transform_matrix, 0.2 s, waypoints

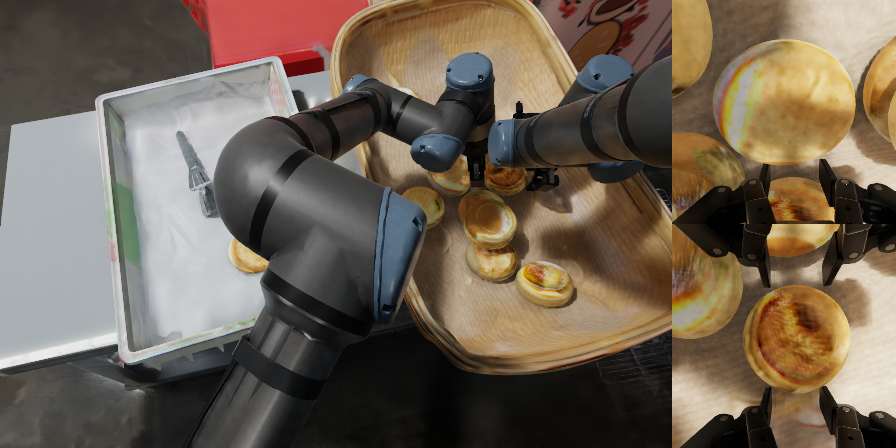R 613 -435 27, 2 2 -100, 99 -12 2, 48. L 628 -323 23, -1 -29 -96, 99 -12 2, 49. Camera 72 -11 894, 45 0 -89, -2 -100 -1
right matrix: 0.121 0.992 0.024 0.613 0.992 -0.121 0.021 -0.435 0.024 0.021 -0.999 0.027; gripper: 0.048
left matrix: 0.118 0.993 -0.015 0.628 0.950 -0.117 -0.291 -0.323 -0.291 0.020 -0.957 0.023; gripper: 0.049

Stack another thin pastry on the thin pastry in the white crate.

right matrix: 0.123 0.992 0.026 0.614 0.992 -0.124 0.022 -0.435 0.025 0.023 -0.999 0.026
left matrix: 0.120 0.993 -0.015 0.627 0.949 -0.119 -0.291 -0.324 -0.290 0.021 -0.957 0.021
